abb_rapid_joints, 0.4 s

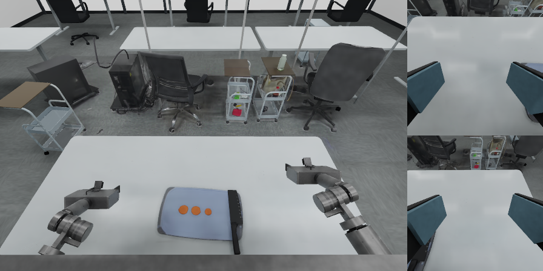R joints 109 -90 72 79 -11 -52 -158, 530 -394 266, 74 0 -67, 1 -100 1, 82. L joints -78 -90 106 -99 20 45 -23, 464 408 200, 71 2 -71, 1 -100 -1, 82. Torso joints 238. Base. Camera 71 0 949, 69 0 -73, 0 -100 0
T_ROB_R: MoveAbsJ [109.0,-90.0,72.0,79.4,-10.8,-52.4,-158.0], vmax, fine, tool0;
T_ROB_R: g_MoveTo 82.0;
T_ROB_L: MoveAbsJ [-78.0,-90.3,105.5,-98.8,20.4,44.8,-23.2], vmax, fine, tool0;
T_ROB_L: g_MoveTo 82.0;
Set_torso [238.0];
Set_base [0.0,0.0,0.0];

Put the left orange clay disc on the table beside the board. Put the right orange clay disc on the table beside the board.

Set_base [20.1,2.2,0.1];
